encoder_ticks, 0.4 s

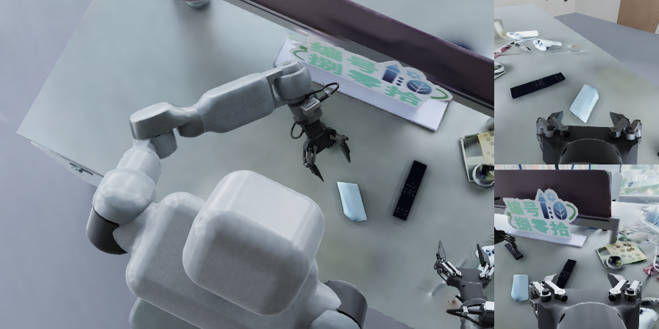R joints 83 -74 -85 115 5 -30 -79, 293 -456 219, 76 31 -57, 35 -94 -3, 89. L joints 22 -75 25 -67 0 0 77, 367 -128 80, -40 -70 -59, -87 49 1, 89. Camera -32 -58 1671, 19 9 -98, 43 -90 0
2996,1203,1082,3362,2107,1703,1148,89,2301,1192,2330,1284,2051,2053,2927,89

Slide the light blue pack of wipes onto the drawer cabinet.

2996,1203,1082,3362,2107,1703,1148,89,2285,1130,2342,1404,2033,1950,2950,88
